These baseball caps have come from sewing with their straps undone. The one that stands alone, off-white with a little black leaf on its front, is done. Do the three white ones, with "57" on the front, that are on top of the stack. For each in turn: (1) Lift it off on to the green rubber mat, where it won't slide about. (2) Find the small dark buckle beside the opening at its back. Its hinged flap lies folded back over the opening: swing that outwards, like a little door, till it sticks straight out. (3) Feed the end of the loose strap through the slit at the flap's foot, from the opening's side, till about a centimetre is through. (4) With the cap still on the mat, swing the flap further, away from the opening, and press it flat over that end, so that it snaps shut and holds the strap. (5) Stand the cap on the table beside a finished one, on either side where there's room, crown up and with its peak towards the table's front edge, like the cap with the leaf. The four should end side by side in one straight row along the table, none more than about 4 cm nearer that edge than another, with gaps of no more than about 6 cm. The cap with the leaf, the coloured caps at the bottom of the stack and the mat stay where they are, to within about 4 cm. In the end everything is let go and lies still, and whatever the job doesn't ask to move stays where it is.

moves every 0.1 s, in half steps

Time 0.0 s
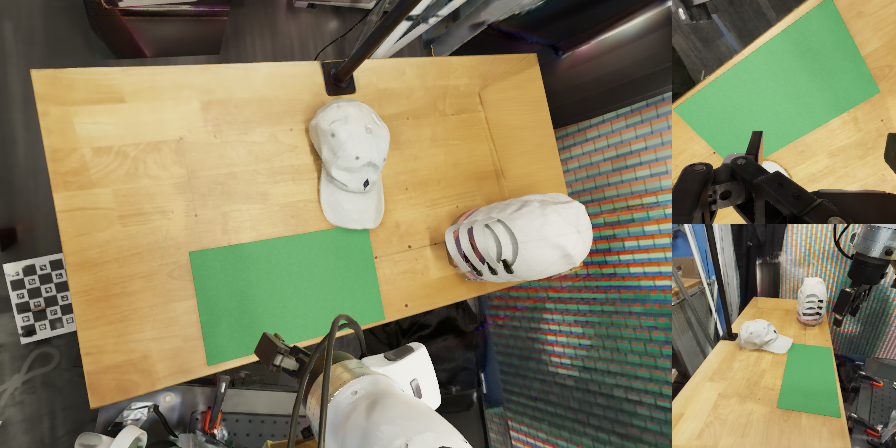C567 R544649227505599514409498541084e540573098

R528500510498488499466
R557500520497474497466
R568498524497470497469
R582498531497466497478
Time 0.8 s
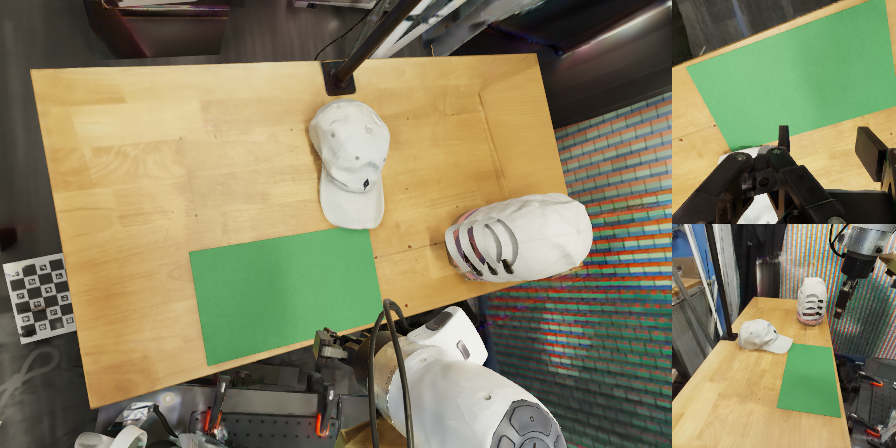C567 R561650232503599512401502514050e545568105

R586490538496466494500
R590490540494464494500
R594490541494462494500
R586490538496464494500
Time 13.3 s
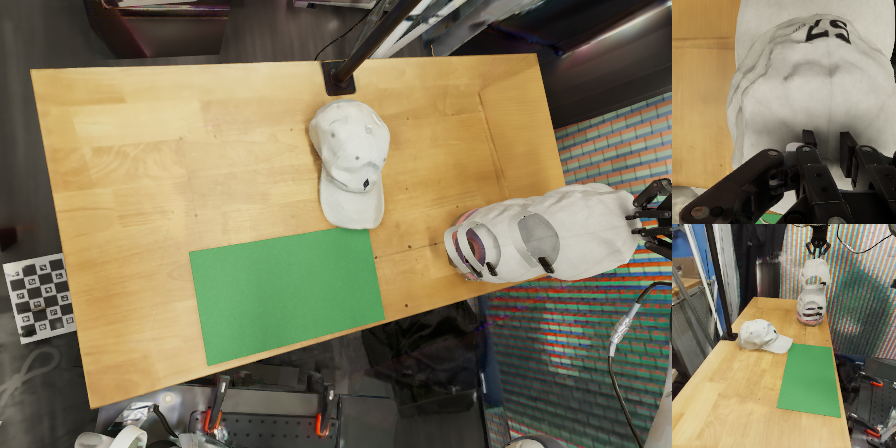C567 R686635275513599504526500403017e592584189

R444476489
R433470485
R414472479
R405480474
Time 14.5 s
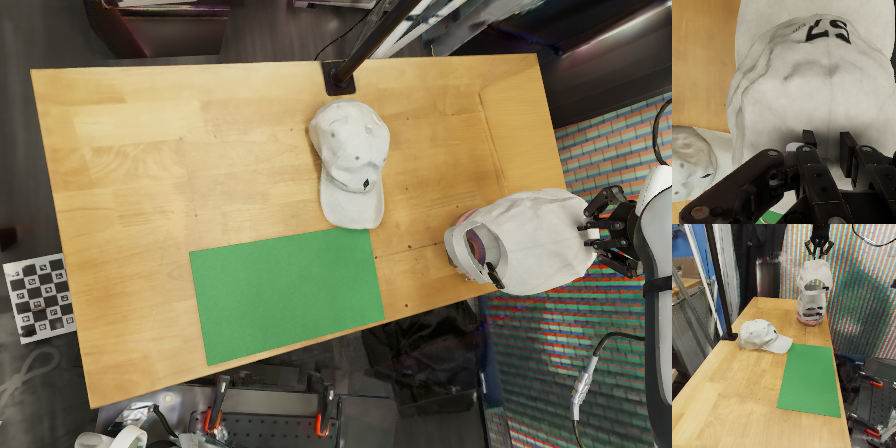C567 R652631268513599503528500404017e571564170

R434502477503506499490
R432504476
R428508477501506498490
R419512476
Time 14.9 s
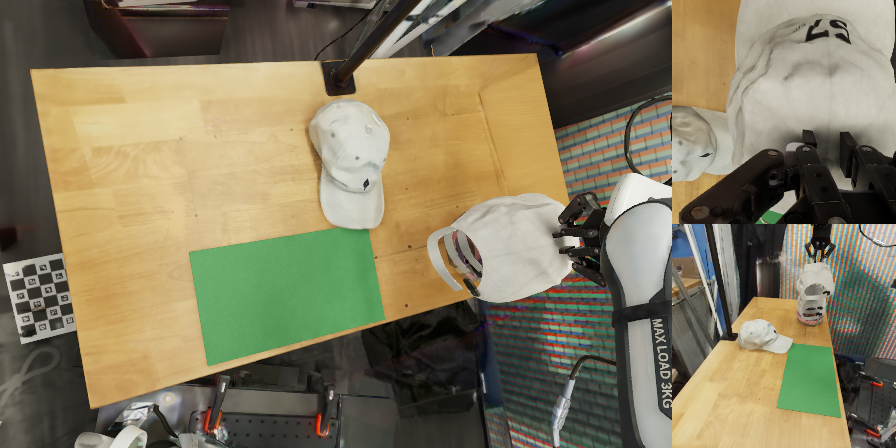C567 R639633265512599503528500404017e565561163

R441508482
R439512481503508497490
R439518481503512497490
R429526478503514497490
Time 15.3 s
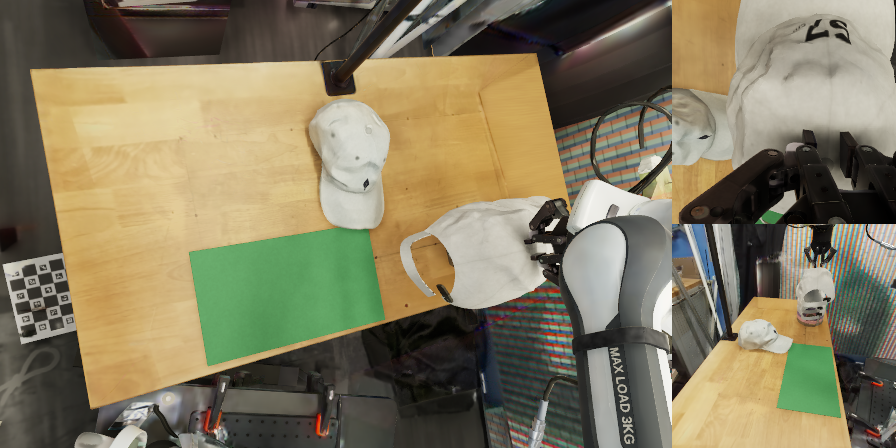C567 R628636262512599503526500404017e560559157

R446518484503512499490
R444522485503512499490
R444526485503512499490
R436534484503514497490
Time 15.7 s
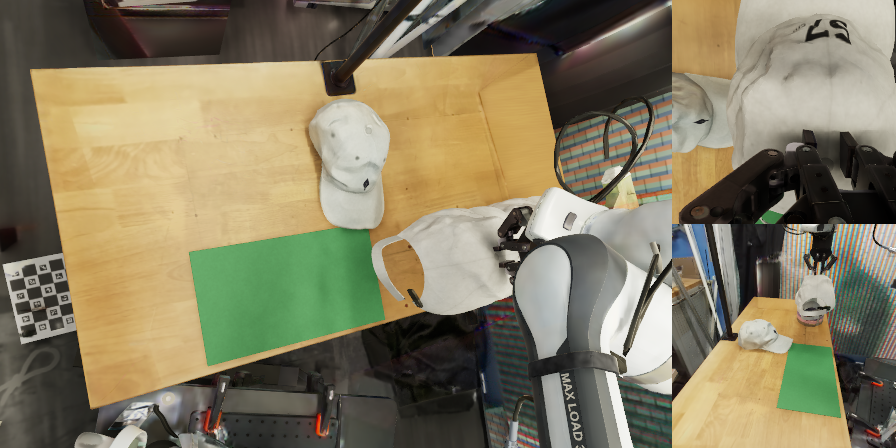C567 R618641260512599502523500403017e557558152

R451524487501512496490
R450526487503512497490
R447528488503514497490
R439534487503516499490
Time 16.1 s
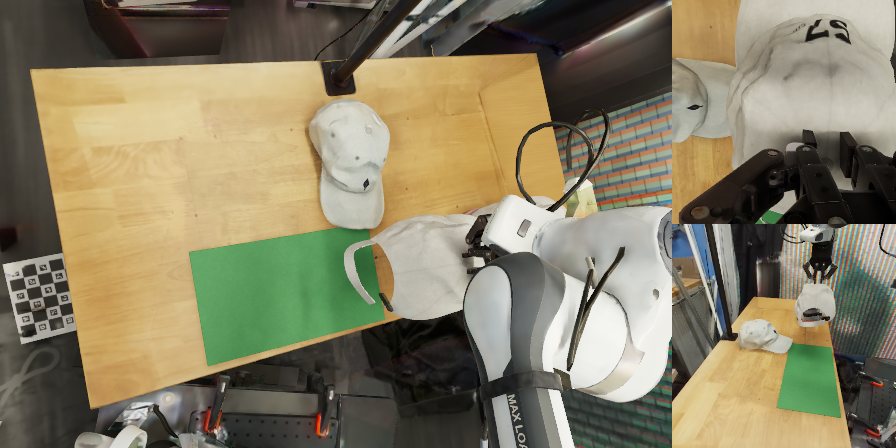C567 R608648257513599502519499402017e554558148

R453524490503512499490
R448524491503512499490
R446526490503514497490
R436532488505516498490
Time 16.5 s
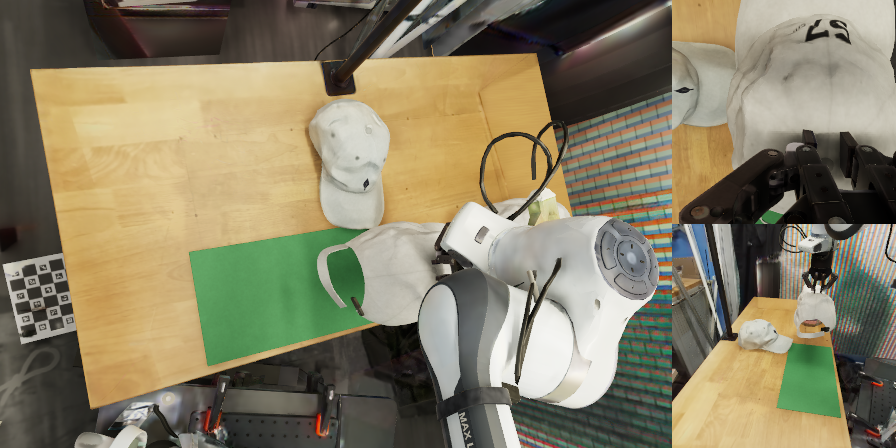C567 R600653255513599501516499401017e552558145

R451522494505512498490
R448522492504512499490
R445524494504514499490
R437530493504516499490
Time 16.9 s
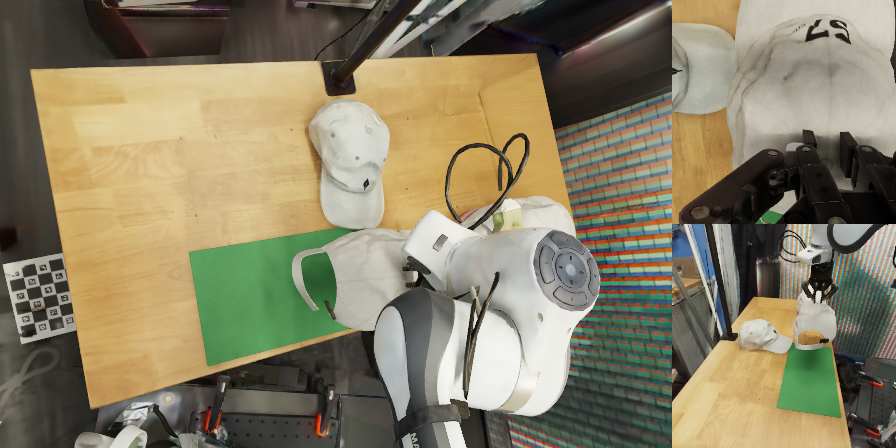C567 R589661252514599500511499401017e550558142

R448522497504512499490
R444522497504512499490
R440524496504514501490
R432530495504516501490
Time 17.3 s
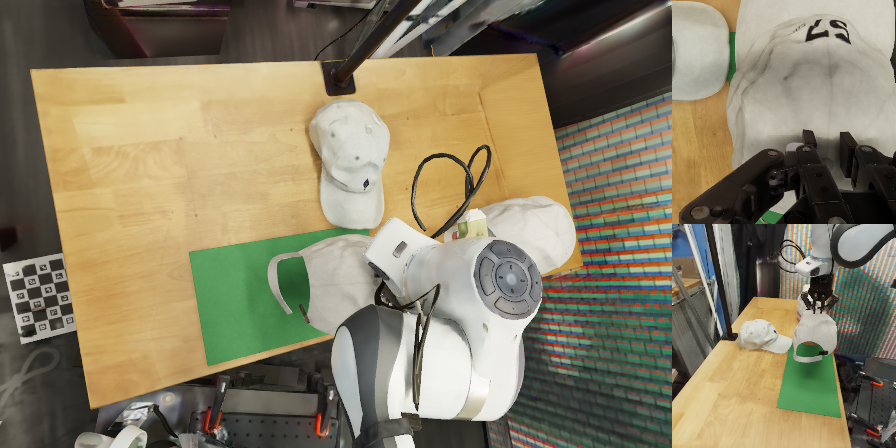C567 R580667250515599499508498400017e548558141

R445520500504514501490
R441522501506514502490
R436524501505514504490
R424530499505516504490
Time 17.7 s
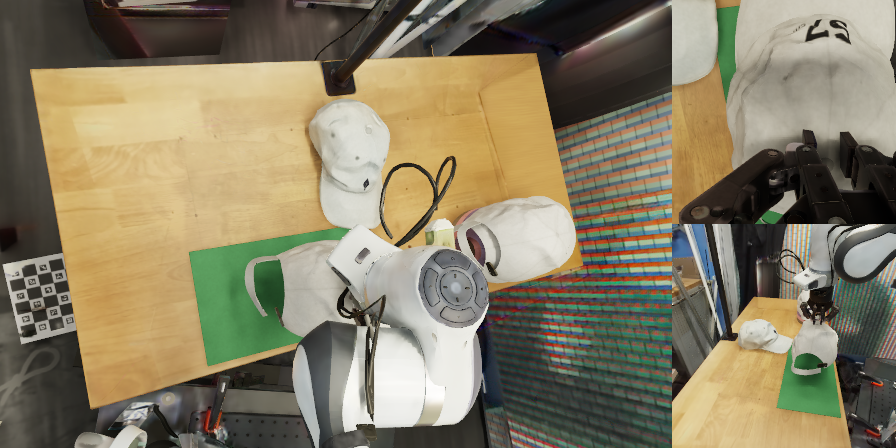C567 R571673247515599499504498400017e547558140

R440520502505514504490
R444530504505514504490
R447540507505514504490
R455534508504512506490
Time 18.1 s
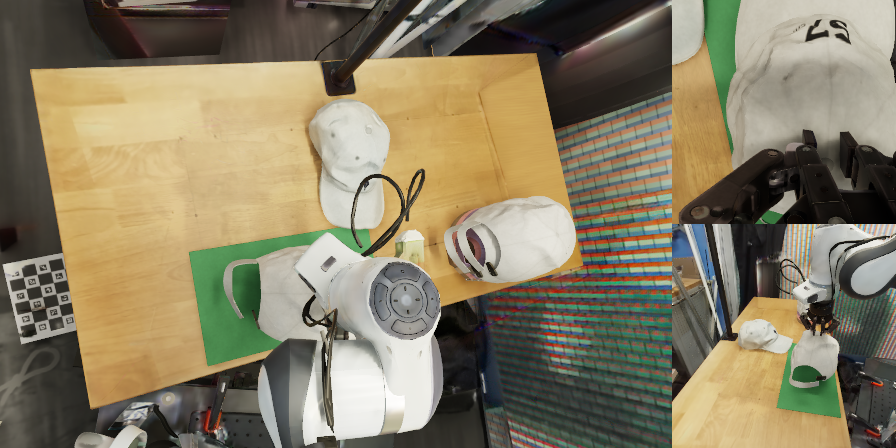C567 R563680245516599499500499400017e546558141

R464548513502510505490
R474560519502508505490
R483564524502508505490
R491564525501508504490
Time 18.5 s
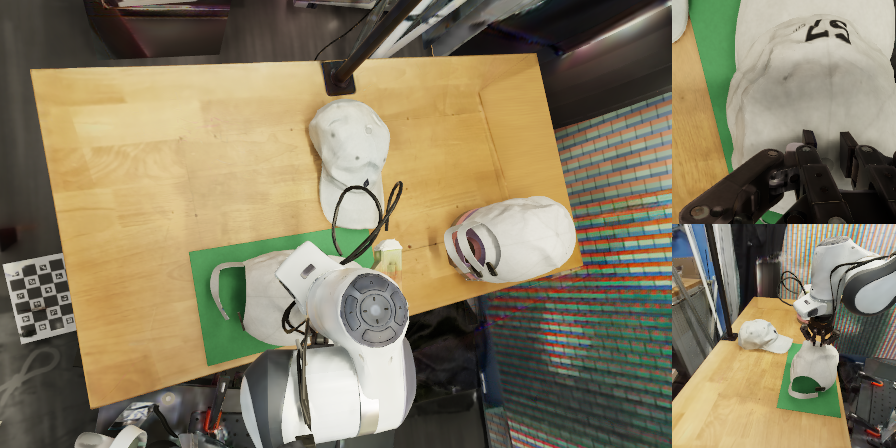C567 R559689243515599500499500400017e546558144

R499548527499506502490
R503534528499506502490
R504516531502506501490
R504504531502506501490
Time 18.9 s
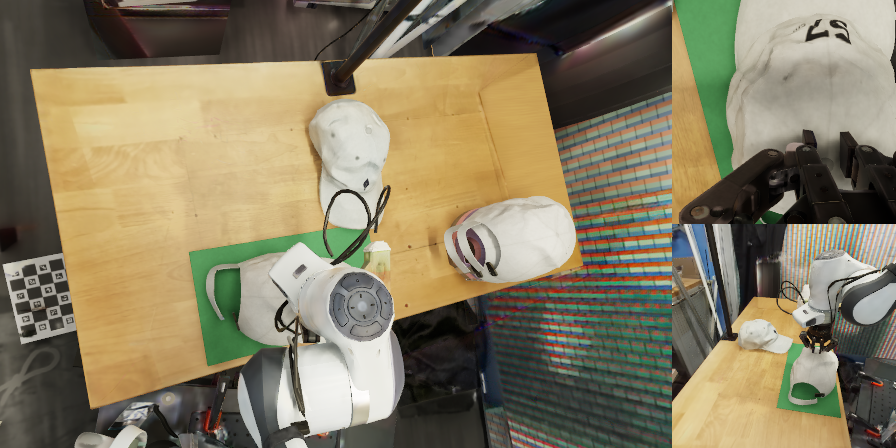C567 R558695243514599499498499400017e548558149

R507496530502506501533
R507494530502506501533
R507494530502506501532
R507494530502506501524
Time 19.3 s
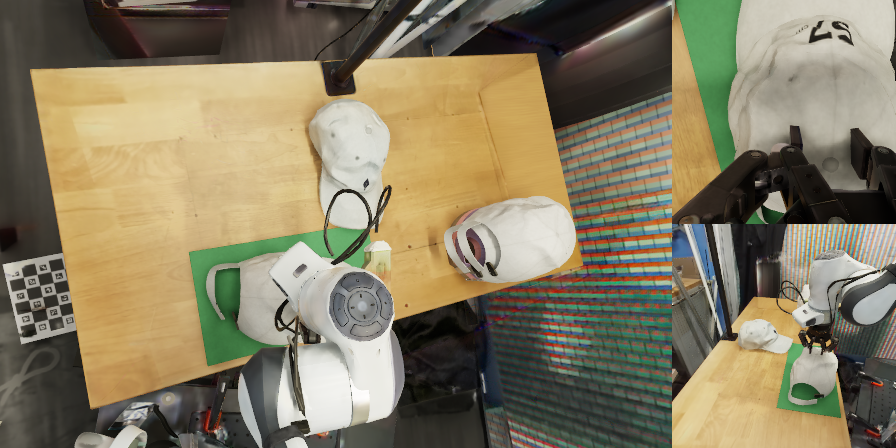C567 R558695243514599499498500400034e548558150

R505496527502504501516
R503498522500502500507
R500502513
R498502506
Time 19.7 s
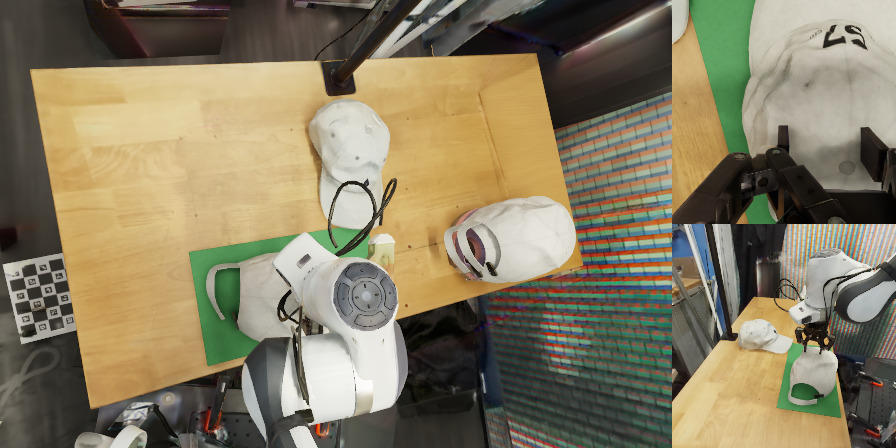C567 R559694247514599500496501400050e548558152

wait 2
R501498496
R502498494
R502498494
R502468494499500504500
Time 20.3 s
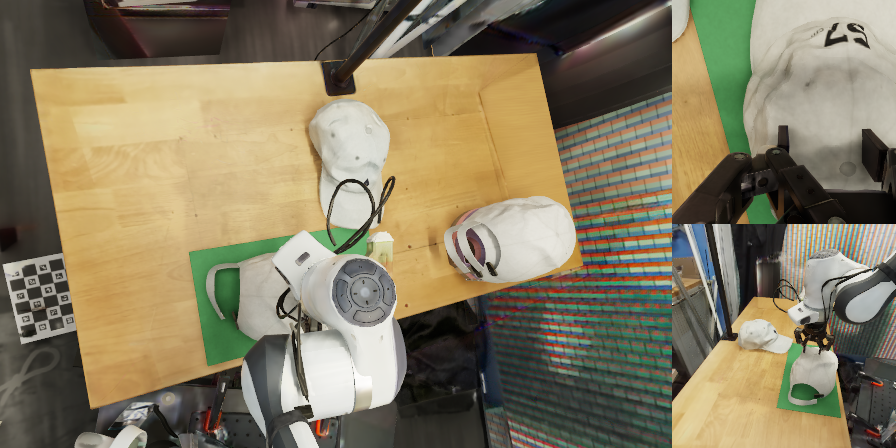C567 R559694247514599500496500400050e549558152

R500440494500500506500
R499414497502500520500
R497400497504500531500
R498422495503498528500
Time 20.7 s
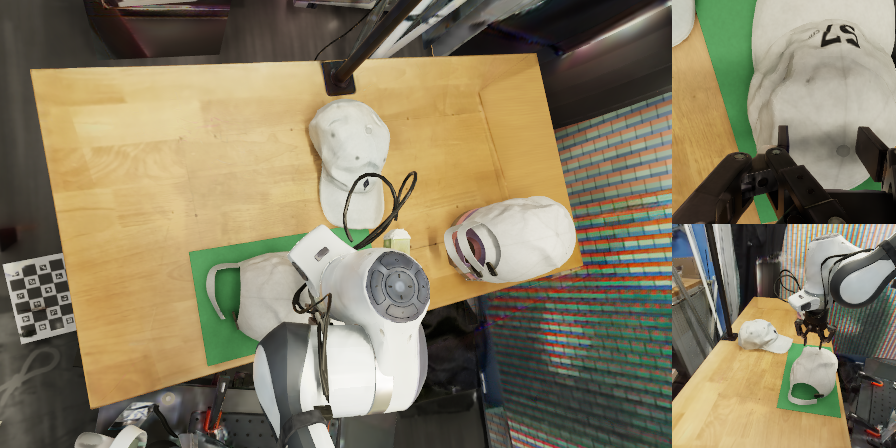C567 R560687248508600499494499400050e548558148

R494450492504496520500
R486476491502496511500
R480492491501496509500
R480496491501496509500
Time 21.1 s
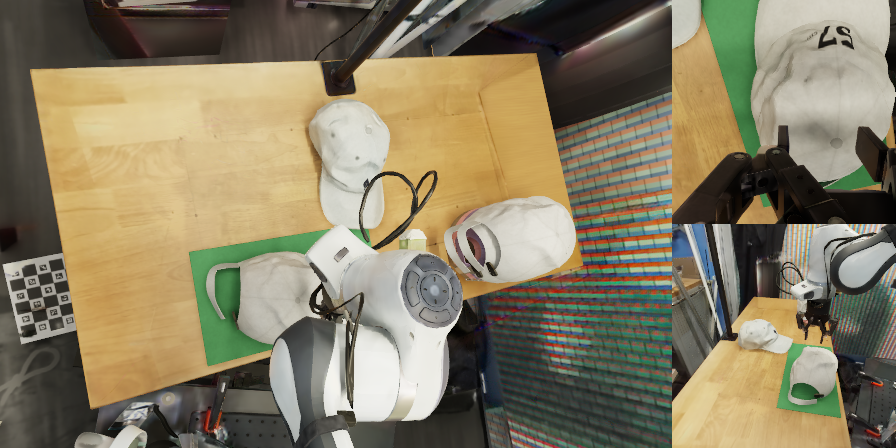C567 R560681248503600500495500400050e547558144

R484496492502496507500
R490496492502498505500
R496496492
R498498493
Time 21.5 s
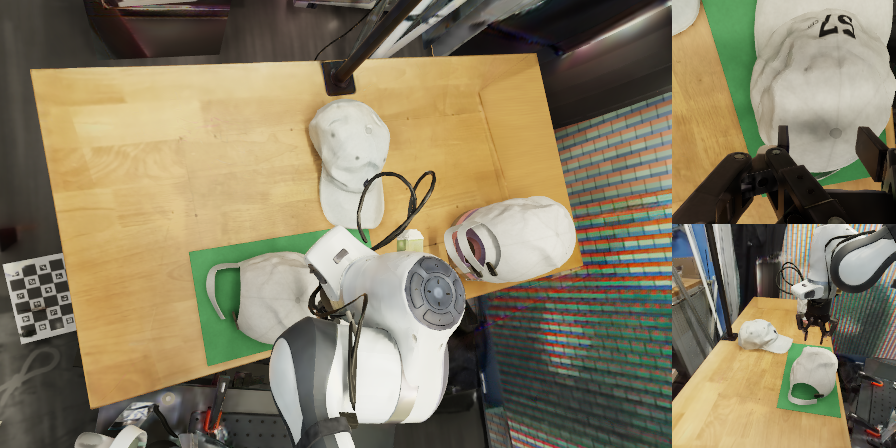C567 R559680247500600500496500400050e548558143

R500498494
R501500496
hold
hold
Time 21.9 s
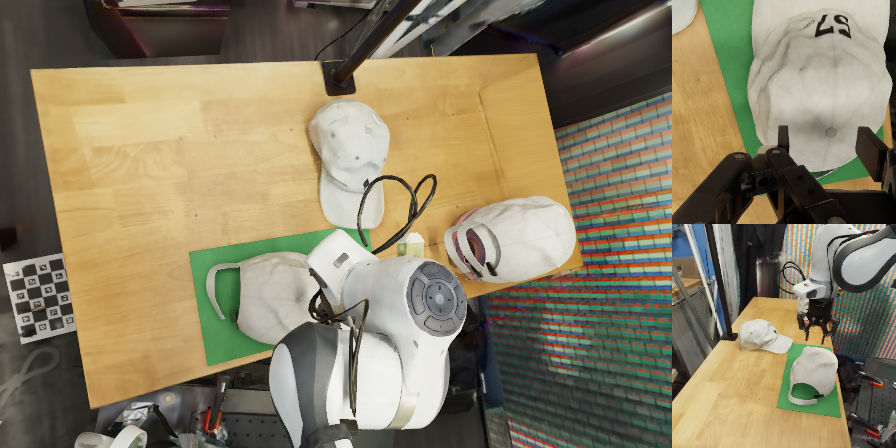C567 R559680246500600501496501400050e547558141

hold
hold
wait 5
R472508501500500500460
R442516497500500500460
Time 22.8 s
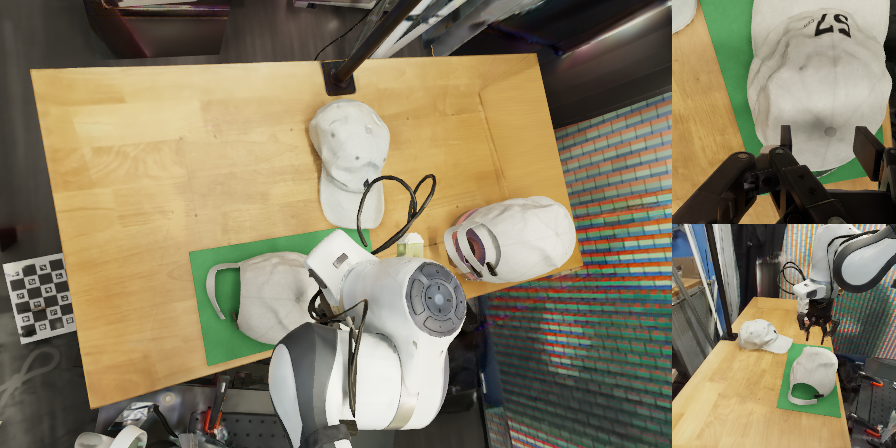C567 R558680246500600500496500400042e547558141

R422522494500500500460
R405528493500500500462
R401530491500502500471
R407530493500504500480
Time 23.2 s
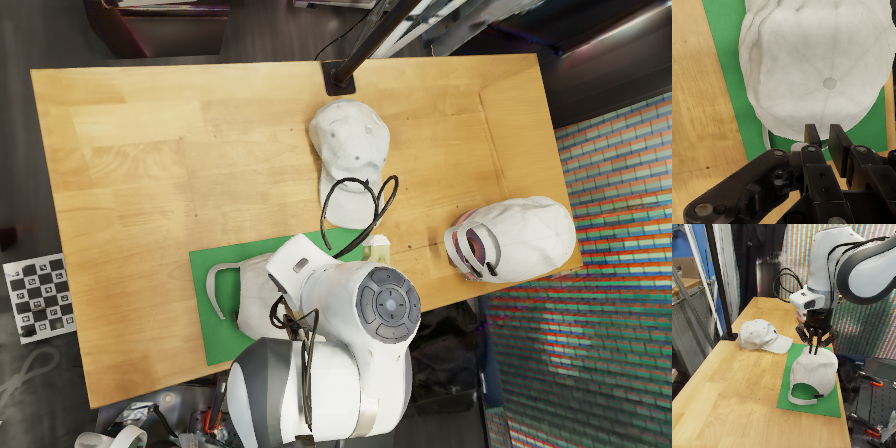C567 R546683245499600500498500400011e546558141

R409536494501504498489
R408540496
R421540496
R433542498498512495500
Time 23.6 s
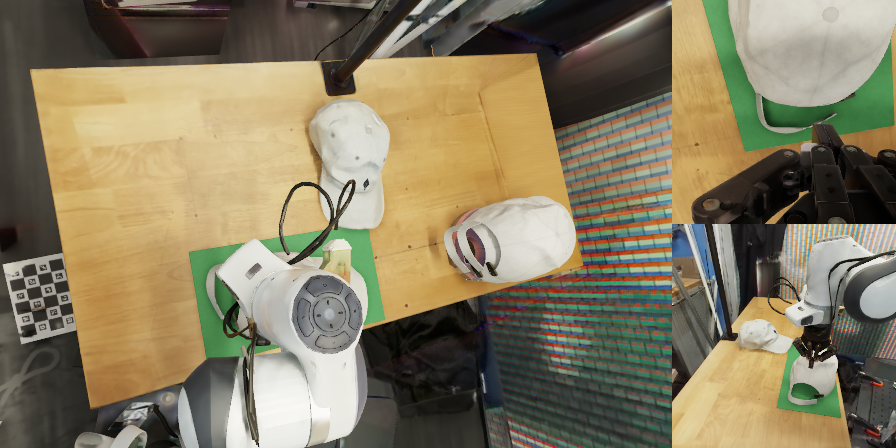C567 R534687243500600501498501400000e545558143

R448546499495520490500
R461544501492530480500
R473540505492536474500
R481536512491542471500
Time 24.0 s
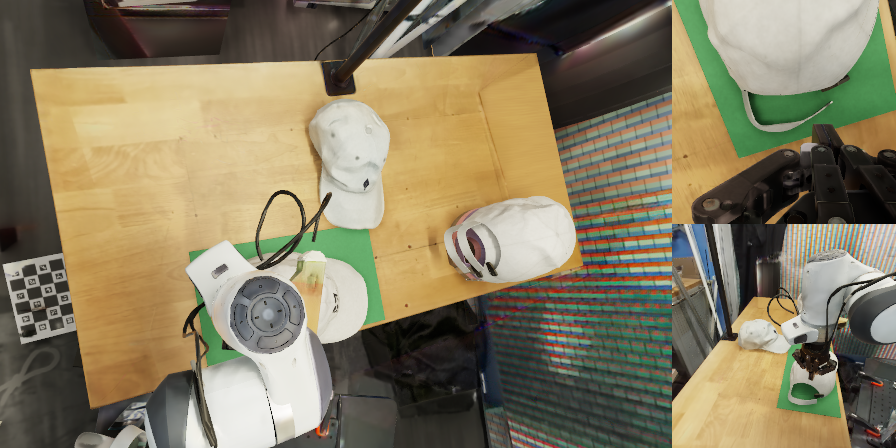C567 R527693241509600498484499401000e544558149

R487534514487544470500
R492534516487546470500
R494534517486546468500
R496538518488548468500
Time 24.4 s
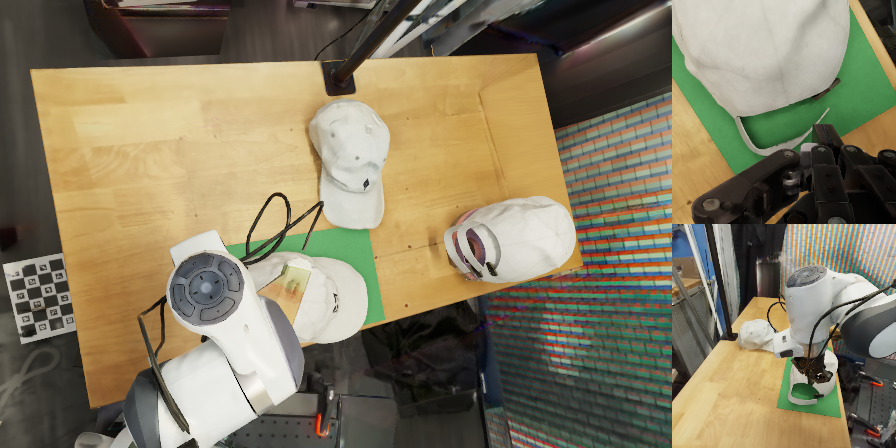C567 R527697240523597489462498407000e545560159

R496540518488548468500
R495542520488548468500
R494542517488546468500
R490542518488546468500
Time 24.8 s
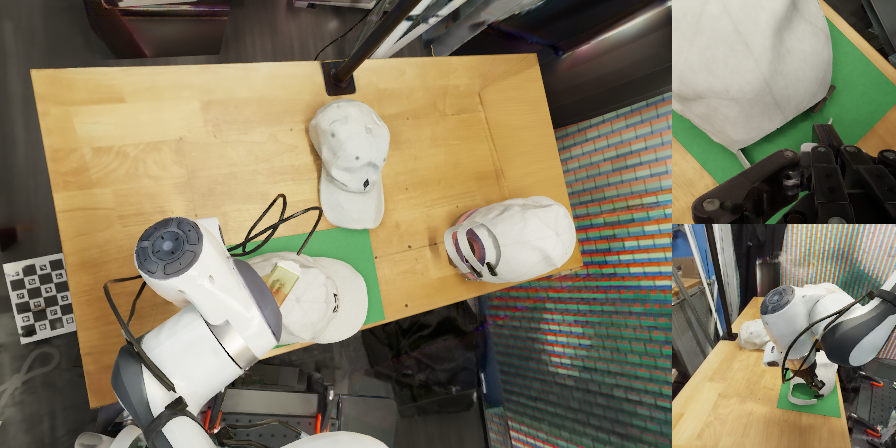C567 R527702240533592477442501419000e547564173

R490542516488546466500
R493532519492532474500
R495532520491530476500
R500528519493528477500
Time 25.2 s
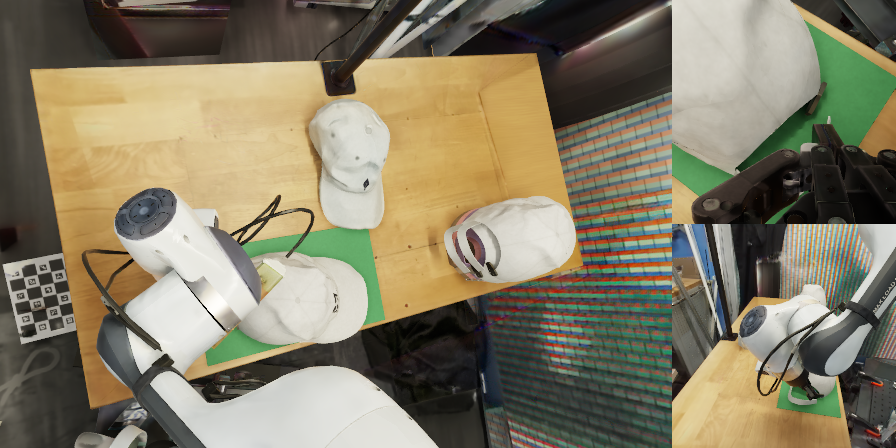C567 R526706240537587467430503429000e547568184

R502526518494528475500
R500520517496520480500
R500520517496518480500
R501518515495520479500
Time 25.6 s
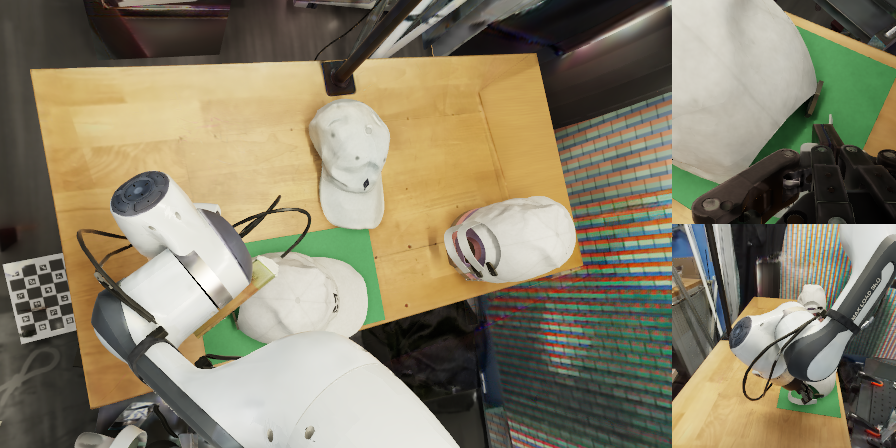C567 R527709240540582459422507438000e547573191

R502520513495522477500
R501520515495522477500
R499518515495516483500
R499512515498510489500
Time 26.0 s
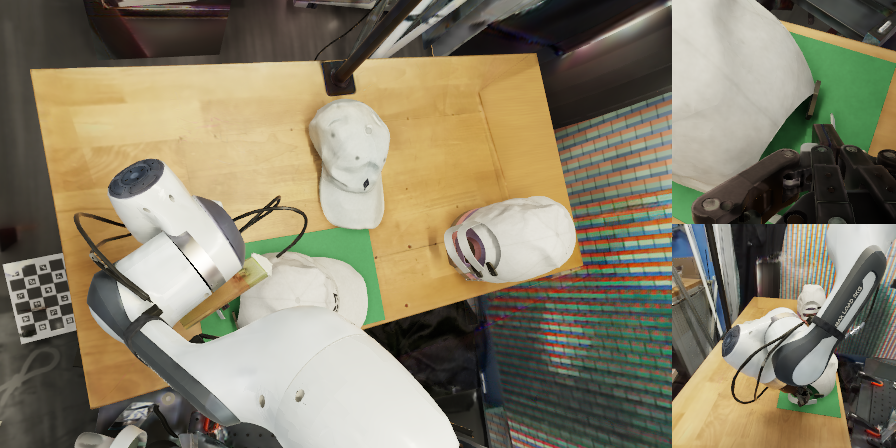C567 R527712240541579454417511445000e546577196

R500508513499504491500
R501502511501502492500
R501500511501502492500
R501500511501502492500
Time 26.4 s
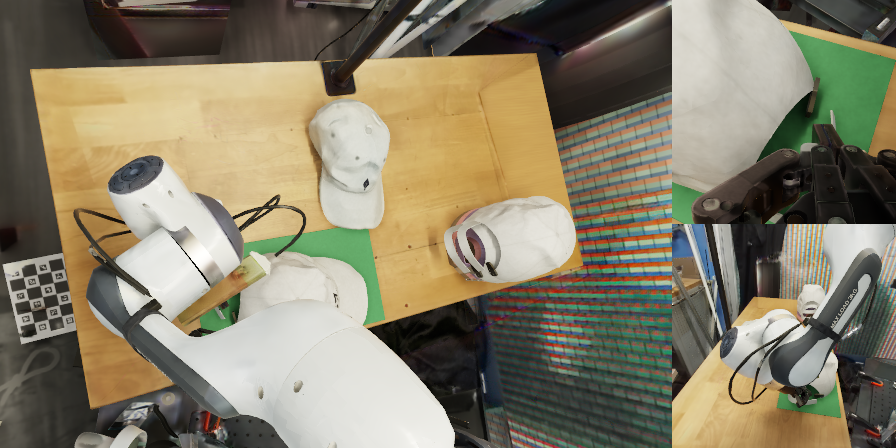C567 R527712241542578453417512446000e546578197

R501502511500502494500
R502504507
R502504505
R504502501
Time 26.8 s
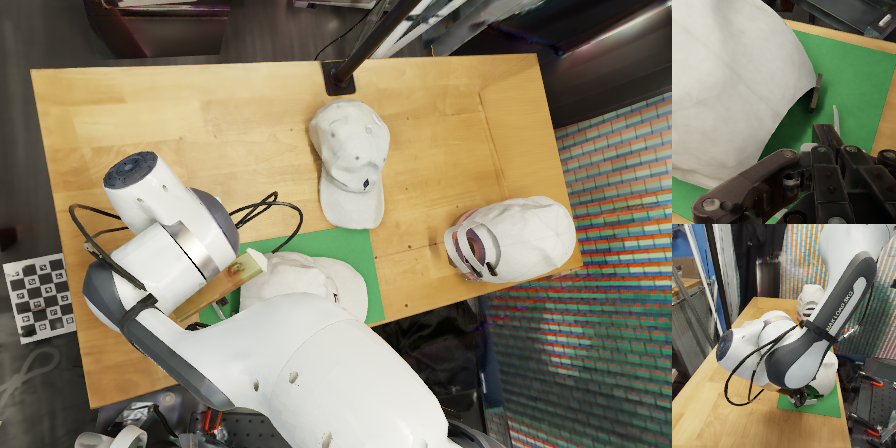C567 R527712242543577453416514447000e545579199

hold
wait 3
R506508496
R510520491500498500500
R515530486
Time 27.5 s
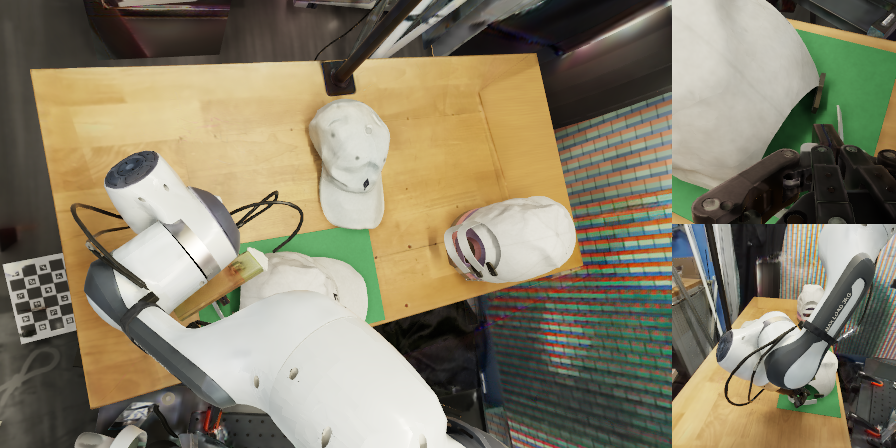C567 R527713242544576453417514447000e546580199

R519540481
R514536484
R508526488
R501518490501484503500
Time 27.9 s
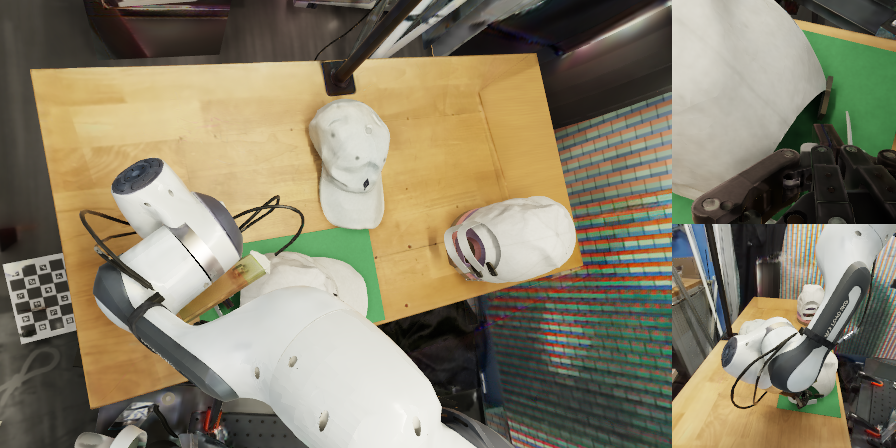C567 R530716240545575452417515446000e546581200

R497512490499470502500
R494510487497460501500
R491510482497456503500
R497508478497468503520
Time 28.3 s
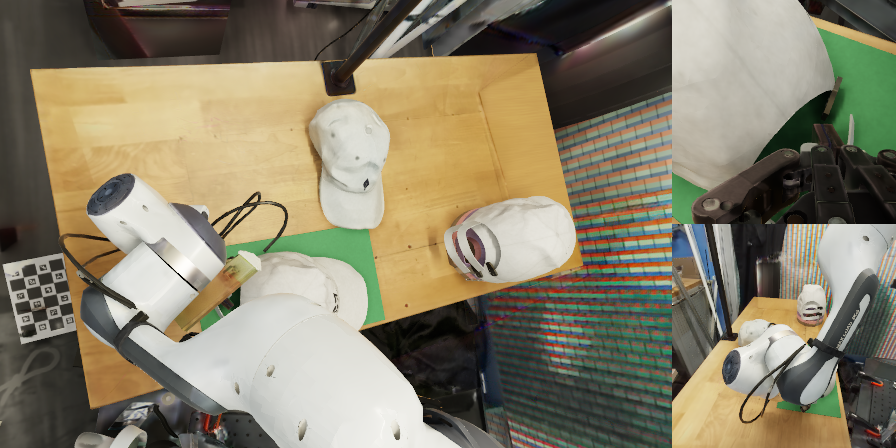C567 R530717240553574458426516434000e543581200

R507506475498480506520
R514502473500490506517
R517500474499494508508
R516496478501494509500
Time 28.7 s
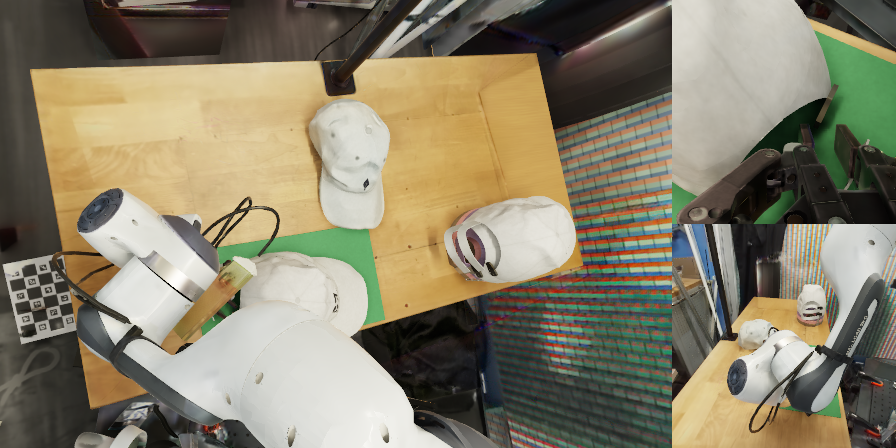C567 R530718237556573461431515429020e542581200

R514494484502496507500
R510494489502496507500
R508496490502496507500
R507496492502496507480
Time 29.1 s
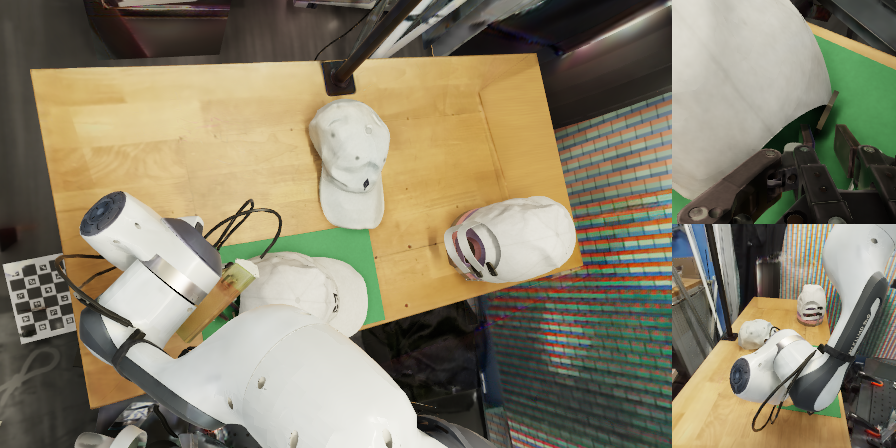C567 R531718237556573461431515429018e543580199

R507498492502496507480
R507496492502496507484
R505496493501498504493
R502496494
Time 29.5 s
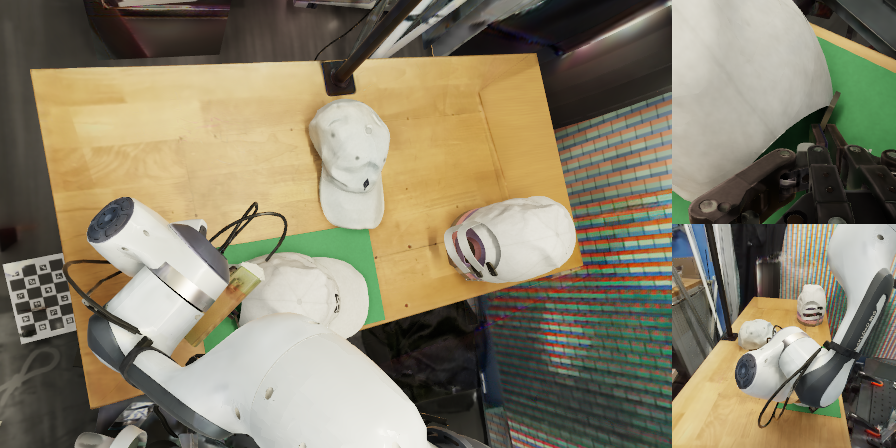C567 R532718236555575462432514428004e544578197

R499498497
R496500499
R496502501
R496502501
R496502501
R496502501
R494504500500486506496
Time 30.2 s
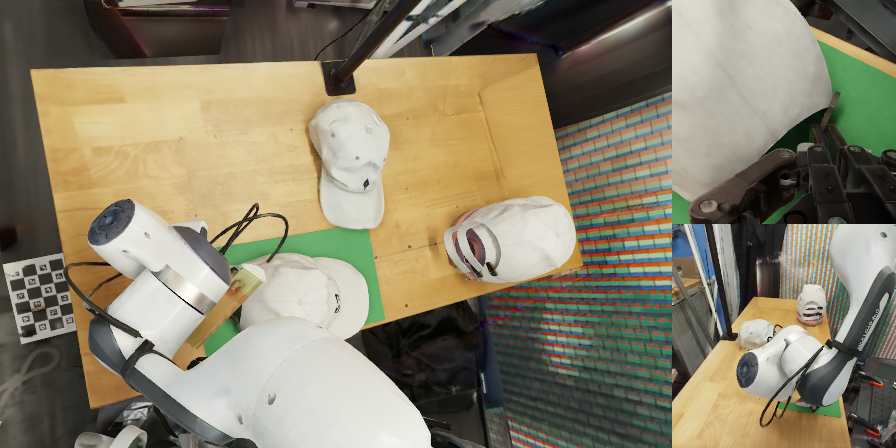C567 R532718235555575463432513428004e544577196

R492504499501470511496
R495504496501456511496
R498498493500448506496
R501496492499444504496
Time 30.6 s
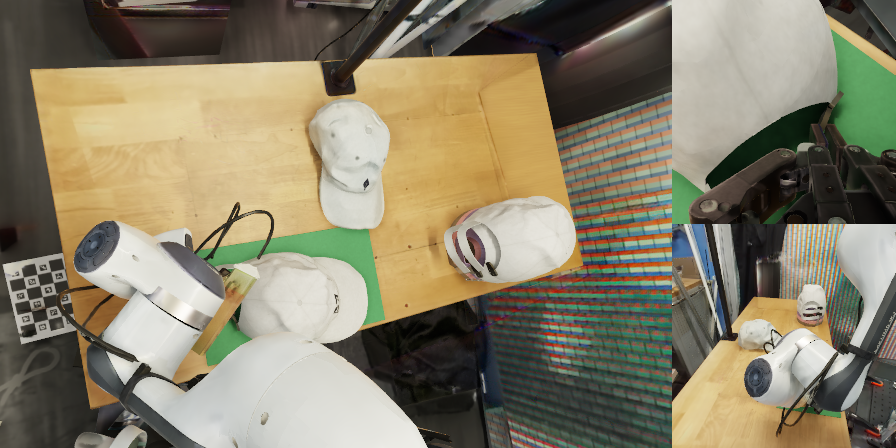C567 R530718236557577473448510415004e543576194

R501498492499442504496
R503498492497442503496
R503498492497442503496
R505498491497442501496
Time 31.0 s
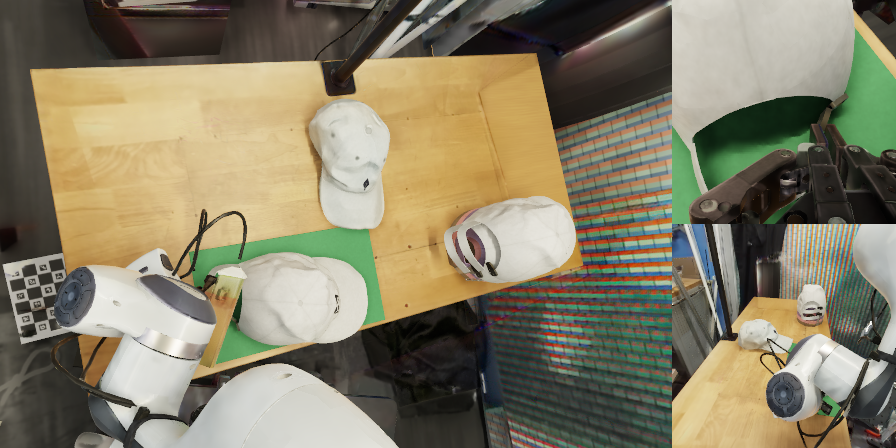C567 R529719235561579489474507404004e542573189

R507498492497442501497
R509496493496442501497
R509496493495442502497
R511496493495442502497
